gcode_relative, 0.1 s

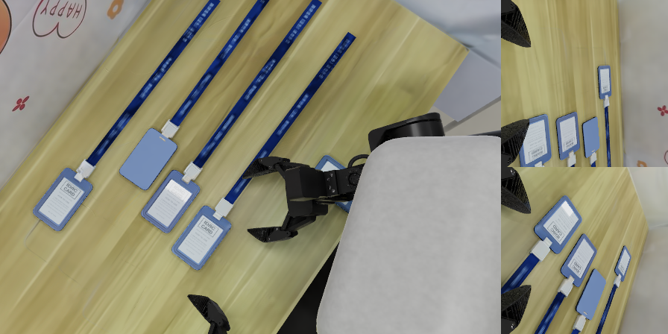R 263 -6 43, 59 53 -61, 66 -75 -2, 92. L 256 225 93, 78 -13 -61, -15 -99 3, 92. Camera 204 52 1020, 9 -12 -99, -81 -59 0

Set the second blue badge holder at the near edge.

T1 G91 G1 X9.2 Y12.9 Z1.1 A-0.5 B-0.5 C4.2 S92.4
